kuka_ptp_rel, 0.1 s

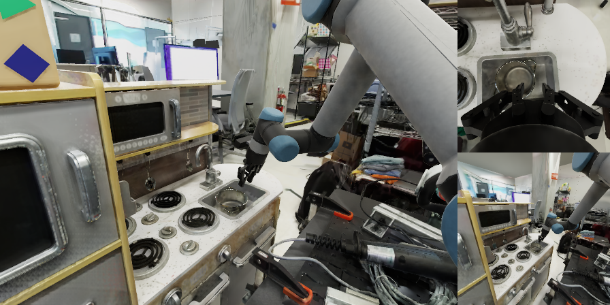R joints -215 -37 99 -167 -80 -32, 665 -250 58, 31 -1 -95, -4 -100 0, 43. Camera 198 403 473, 61 -71 -35, -75 -66 3

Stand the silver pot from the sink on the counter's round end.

PTP_REL {A1 0.05, A2 -0.10, A3 0.10, A4 -0.04, A5 0.00, A6 0.05}
GRIP(42.9)
